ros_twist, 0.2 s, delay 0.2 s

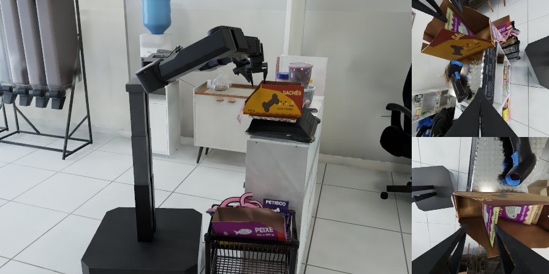R 587 -50 245, 15 7 -99, 98 -11 15, 51. L 552 155 217, 32 -66 -68, -82 16 -55, 0. Base. Camera 418 -1935 659, -4 94 -34, 100 4 0

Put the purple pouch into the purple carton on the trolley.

right_twist: {linear: {x: 0.059, y: -0.016, z: 0.023}, angular: {x: -0.10, y: 0.01, z: -0.02}}
right_gripper: {position: 0.050}
left_twist: {linear: {x: 0.000, y: 0.000, z: 0.000}, angular: {x: 0.00, y: 0.00, z: 0.00}}
left_gripper: {position: 0.000}
cmd_vel: {linear: {x: 0.000, y: 0.000}, angular: {z: 0.00}}
